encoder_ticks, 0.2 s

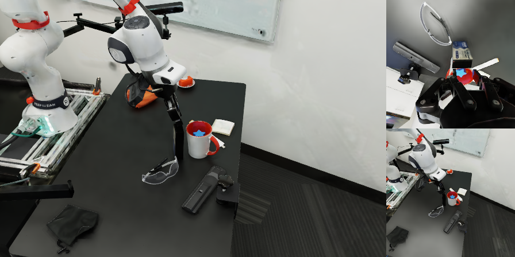R joints -6 -1 -5 -144 19 157 -46, 515 -88 167, 27 9 -96, -32 95 0, 43. Camera 725 -924 819, -15 76 -63, 98 19 0
1980,2032,1993,407,2267,3832,1522,43

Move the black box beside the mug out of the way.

1981,2021,1988,385,2332,3852,1446,42
